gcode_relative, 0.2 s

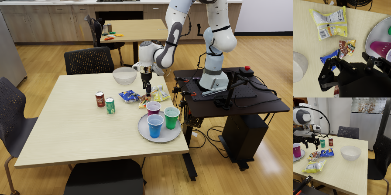R 466 71 106, 0 0 -100, -15 99 0, 87. Camera 578 1133 859, -9 -80 -60, -99 11 0

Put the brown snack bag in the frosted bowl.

G91 G1 X0.0 Y0.4 Z-0.3 A0.0 B0.0 C0.0 S86.4
